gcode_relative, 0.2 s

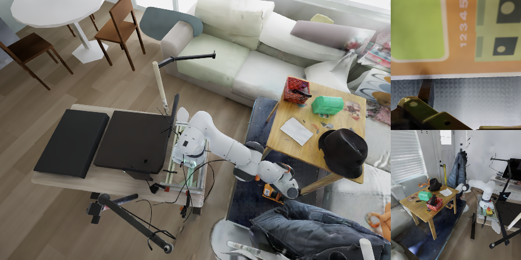R 667 -16 2, 10 40 -91, -97 26 1, 87. Camera 68 -441 1499, -7 47 -88, 99 15 0

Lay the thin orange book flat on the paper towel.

G91 G1 X0.2 Y-3.2 Z0.0 A-0.1 B0.0 C-0.7 S87.4
